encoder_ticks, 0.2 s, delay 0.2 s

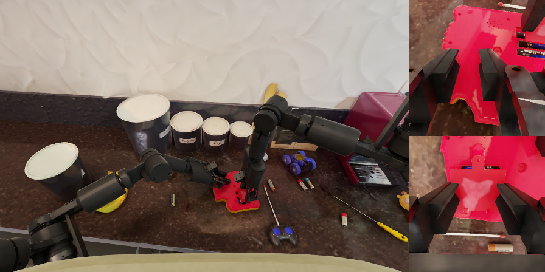R joints -15 86 10 -60 73 90 -43, 499 -153 63, 0 0 -100, 99 14 0, 41. L joints -120 -99 146 -71 -36 48 22, 574 -83 48, 24 -72 -65, -95 -31 0, 22. Torso joints 209. Base. Camera 115 1 710, 73 0 -68, 0 -100 0
1879,3030,2161,1361,2876,3074,1561,41,681,919,3705,1244,1635,2598,2295,22,209,0,0,2048

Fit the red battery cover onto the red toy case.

1872,3034,2158,1367,2870,3066,1554,37,681,919,3705,1244,1635,2598,2295,21,209,0,0,2048
